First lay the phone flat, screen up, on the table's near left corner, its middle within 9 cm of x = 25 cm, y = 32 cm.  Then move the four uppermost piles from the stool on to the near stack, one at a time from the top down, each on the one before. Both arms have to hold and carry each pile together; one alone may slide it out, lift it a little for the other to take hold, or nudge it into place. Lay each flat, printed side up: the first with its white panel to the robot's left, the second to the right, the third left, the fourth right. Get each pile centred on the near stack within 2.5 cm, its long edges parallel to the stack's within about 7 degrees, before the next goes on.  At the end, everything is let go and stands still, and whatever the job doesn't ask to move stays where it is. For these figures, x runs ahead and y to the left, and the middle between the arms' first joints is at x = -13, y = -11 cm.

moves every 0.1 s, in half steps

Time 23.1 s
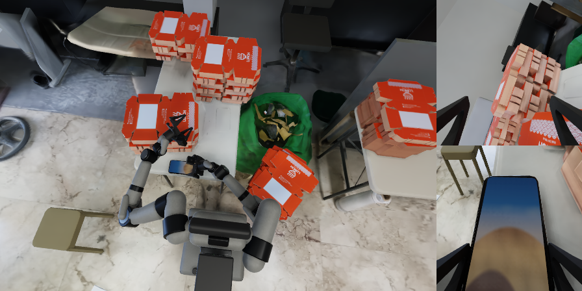C565 R458804350419558505508503600084e557771282 L468734390575495565530591472089e407751276

R444480518506500503490
R434494519
R417494513
R441484510
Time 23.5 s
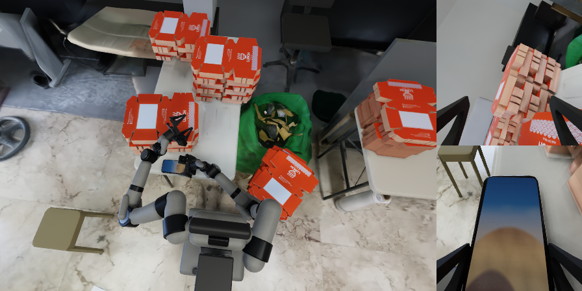C565 R447806352419559505508502600084e549771286 L468734390575495565530591472089e407751276

R448478518506502503490
R449490516504504502490
R445492510
R453486511504502504490
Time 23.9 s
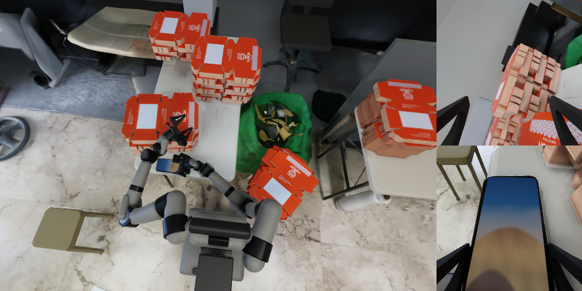C565 R439807354420559506509502600084e542770288 L468734390575495565530591472089e407751276

R461482512506502503490
R467484508506502503490
R472486505
R474486505
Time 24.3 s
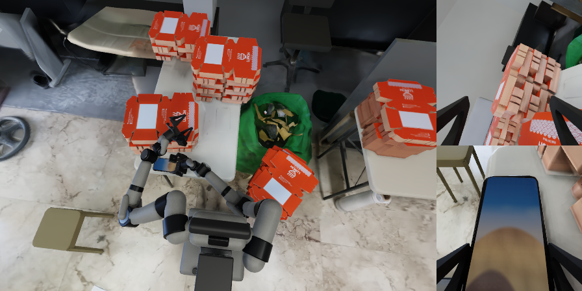C565 R435808354420559508511501599084e538769289 L468734390575495565530591472089e407751276

R475486507
R473486509
R473484507504502504490
R479482506e479500496
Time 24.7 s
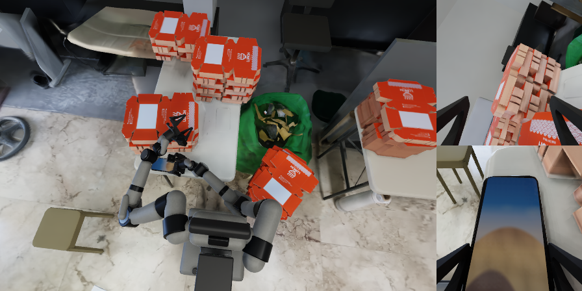C565 R432808355420559509511501599084e535769290 L468734390575495565530591473089e407751276

R485482506
R489482505
R490482505
R490482505
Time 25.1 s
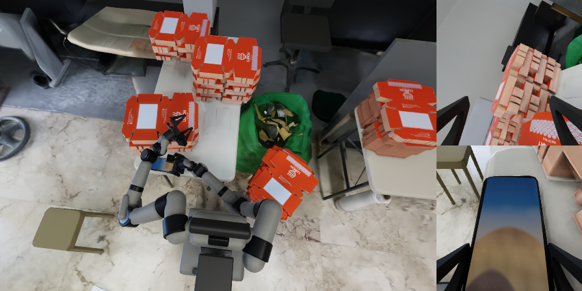C565 R431808355420559509512500599084e534769289 L468734390575495565530591473089e407751276

R492482505
R492486505
R496492502
R498496500
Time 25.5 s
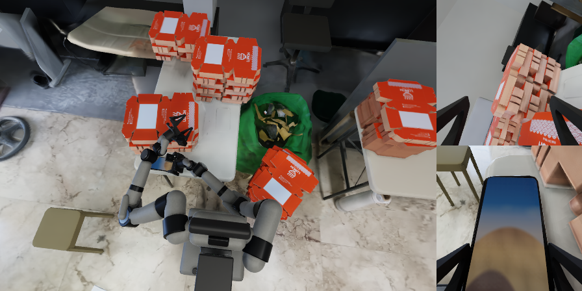C565 R430806356419558510511499599084e533769289 L468734390575495565530591473089e407751276

hold
hold
R489510511498500498490
R476520523
R482520520
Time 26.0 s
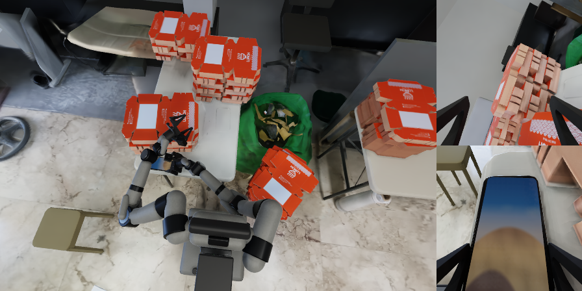C565 R427809357419558508511501599084e531767291 L468734390575495565530591473089e407751276

R495514513
R501508508
R503510508
R505508506
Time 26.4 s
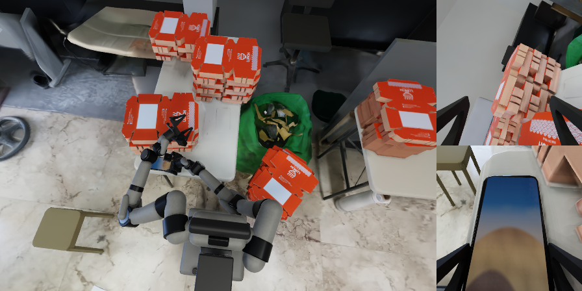C565 R426810357419558508510501600084e529767292 L468734390575495565530591473089e407751276

R505504508
R505506506500502498514
R505506506500502498507
R505504506500502498506
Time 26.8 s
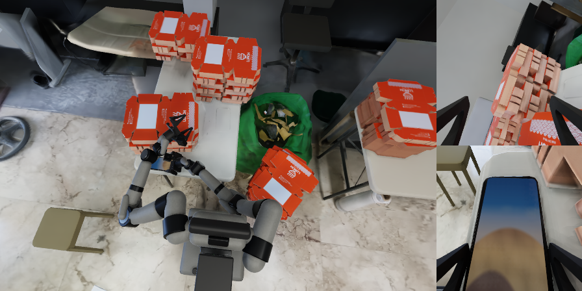C565 R426810358419558508510501600087e529767292 L468734390575495565530591473089e407751276

R505504506
R507506505
R505506506
R505506506
R507494505
R507482505
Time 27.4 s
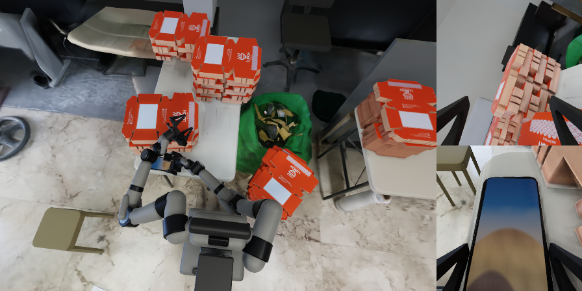C565 R426810358419558508510501599088e530767292 L468734390575495565530591473089e407751276

R517458504
R525438503
R525442503
R540476496509498507500 L492504497502506498500
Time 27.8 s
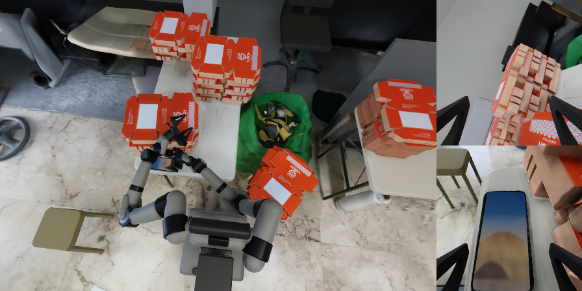C565 R430797359418556511511498599089e534768291 L468734389576495565530592473089e407751276

R559502488516494514500 L483510494504510496500
R580526473514494515500 L479518492503512494500
R583530469511496513500 L485518488501514492500
R575514466512496515500 L487516487501514492500
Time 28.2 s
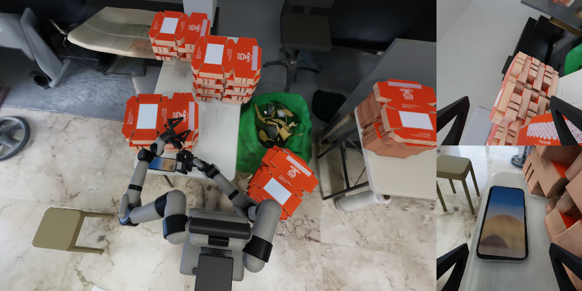C565 R443796356411544514508485599089e548773282 L464737387581489557531591472089e408750277

R571508464509496513500 L494516485501516494500
R568508458507494511500 L500520482501516494500
R569514454507494511500 L502520480501516492500
R547516469503496506500e533508456 L501512488499510494500
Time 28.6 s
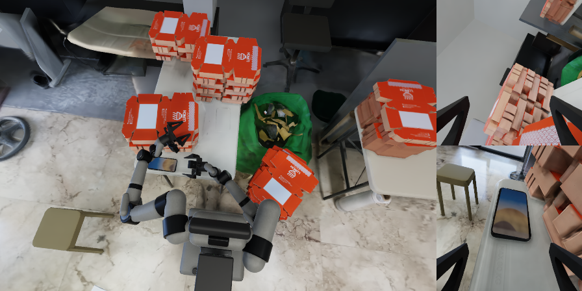C565 R456794350407534514507478597089e560775272 L465741383586484548533589470089e409751279

R544520465498498504500e529506455 L506510483500512496500
R550512456501498508500 L513510474499518494500
R563518449501498508500 L515518472499518492500
R544524463 L508510483500510496500
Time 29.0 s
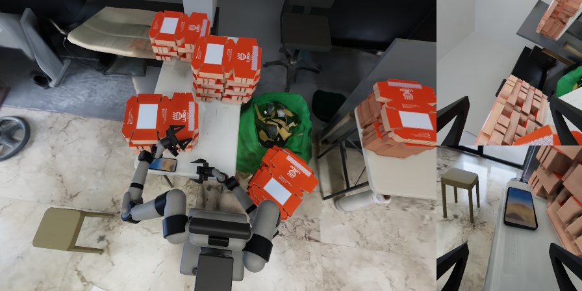C565 R464794343405528514507475597089e566776264 L467743378590481539533588466089e409751281

R540516461495498507496 L514512476498514496492
R548500457498498514500 L524520463495522492492
R557510448495498513500 L530530459495524492500
R556516440489500511500 L531528456493524493495
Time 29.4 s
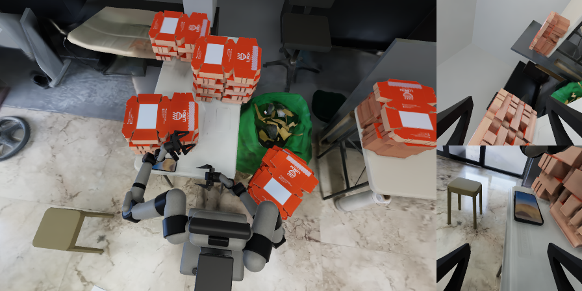C565 R474794335403519513508477597085e573774255 L473747370594476525533585458080e410751282

R556510442487500513500 L535524452493526491495
R545506455491500513500 L530522461493520493500
R548514457487502511494e525484453 L530520463491520493494
R553512454483504512494 L539520453489524491494
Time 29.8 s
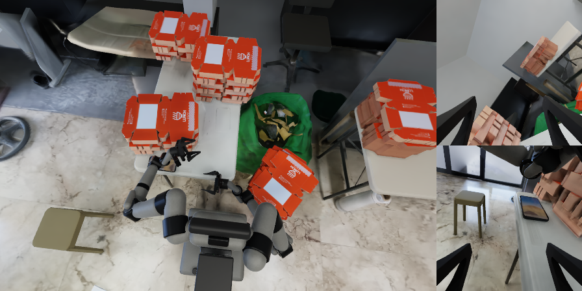C565 R484794326401510514512484598081e580770245 L480752361595471511530579447072e411751284

R546516459483502510500 L534518460489520493500e508510499
R546516465481504510500 L530514461487518493495e506508497
R555510472481508512500 L535518450483522492495
R544512477485506508500 L531518454485520496500
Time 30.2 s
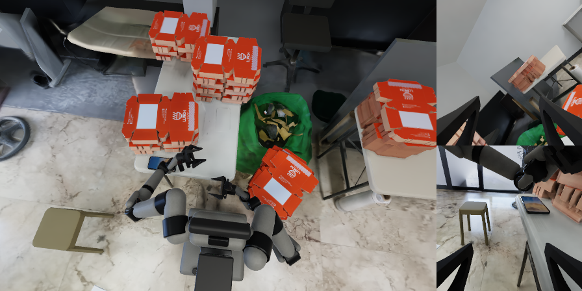C565 R494795321401503516516496599079e585766239 L488756352594466501526571435065e412752284

R544510483481508510494 L524514459485518494494
R557500492477514515494 L525510451481522492494e501502494
R546506493485510508500 L522516459485516496500e503508488
R542508495481512510500 L518520462481514494495
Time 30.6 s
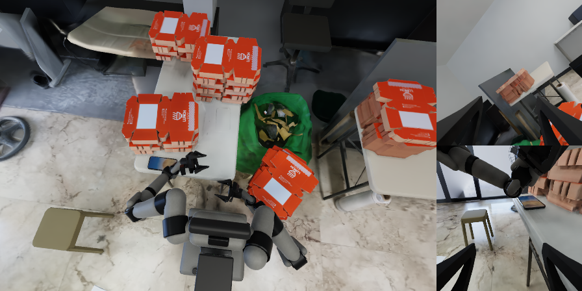C565 R502794319403497523523509597073e590761235 L492757344592461493521563425058e413752283

R555502506475518515500 L523526451473518493495
R565512507471520513500 L528536443469520493500
R559516506471520513500 L523534451467516494500e505520469
R555520510471520511500 L525540451465516494500e506524463
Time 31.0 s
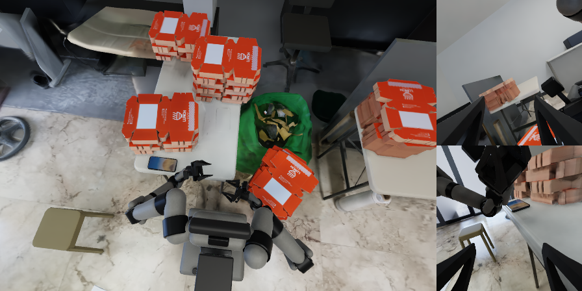C565 R514794322408491537533528590073e595756233 L497763333588454491513544411054e413754280

R556522512473520509500e531466509 L527546449463516494500
R554524516473522509500e530468513 L527544455463514494500
R554526518473522507500 L527540457463514494500
R553522524475524509500 L526540461463512494500
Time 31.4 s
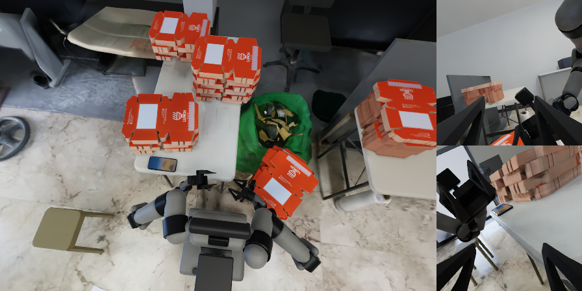C565 R524796326415492552543546578073e599751235 L503771324585448494505519402054e415757275

R553520528477526511500 L526538463463512494500
R554524530477526511500 L524542465461512494500
R552526531477526511500 L524544465461512496500e511518469
R549530527477524509500 L526550465462512498500e513518468
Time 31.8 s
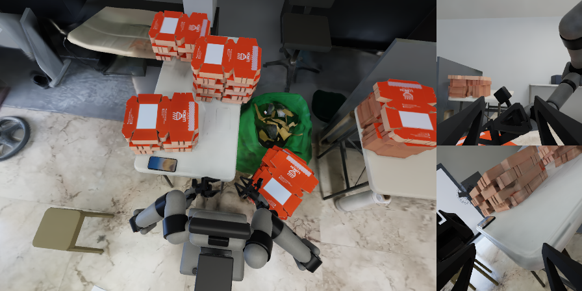C565 R534799333427492567551560562073e600750235 L508779318584445502497492400054e417760271

R549534523477524509500e509490513 L526548463463512496500
R548538519477524507500e509488513 L526546465463514496500
R548538519476522505500 L527550467462514498500
R550538519477522507500 L527550471462512500500
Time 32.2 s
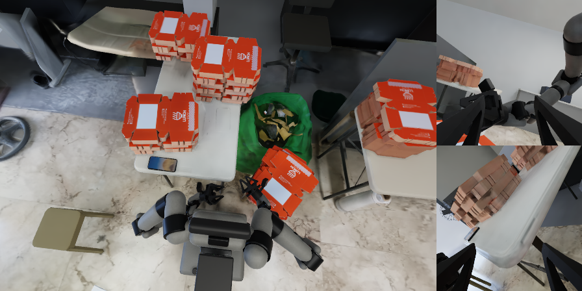C565 R543804337439498579555571544073e601749236 L514788312583445509488467406054e419763268

R552544514475522507500 L528550477462512500500
R552548512473524507500 L528552483462510500500
R550546515473526507500 L529554487462510500500
R548544519475526507500 L528556483462510502500
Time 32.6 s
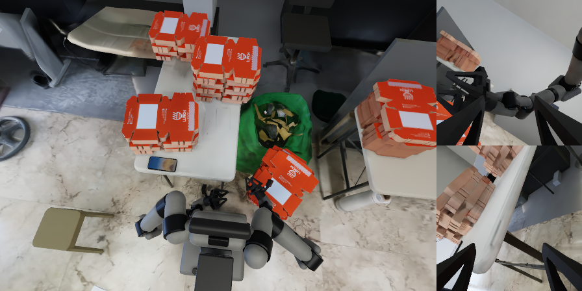C565 R552812340453510588556580521073e600749236 L519798309584449516481444420054e422765266

R549540523477526509500 L528560481462510504500e518518482
R547538523479526508500 L528562481460510504500e520518482
R547538523479526508500 L528564483462510504500
R546540519477528509500 L529562485462510504500
